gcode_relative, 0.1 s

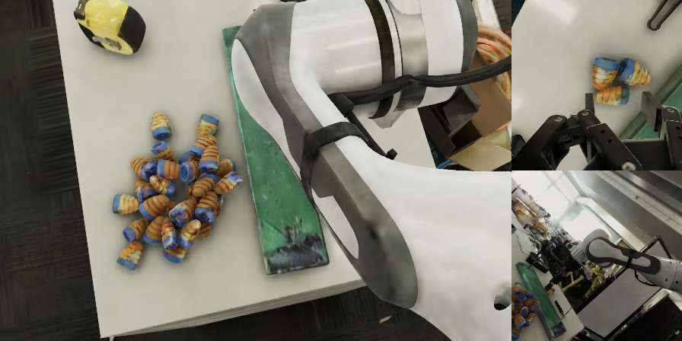R 737 34 34, -2 1 -100, -68 73 2, 51. Camera 462 148 700, 26 -2 -97, -8 -100 0

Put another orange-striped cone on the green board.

G91 G1 X-0.4 Y0.2 Z-0.6 A0.0 B0.0 C0.0 S50.3
